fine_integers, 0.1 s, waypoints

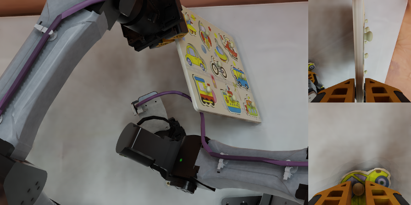R 192 6 30, 58 17 -79, 34 -94 4, 11. L 305 -40 241, 11 -54 -84, 15 -82 55, 7. Camera -5 15 810, 31 -2 -95, -6 -100 0
19160,594,3018,-28626,-5175,-9781,1104,30510,-3993,24120,25521,2292,794,698

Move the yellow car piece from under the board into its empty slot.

19573,1551,4828,-28115,-4967,-10106,640,30518,-3953,24107,25405,2398,761,148
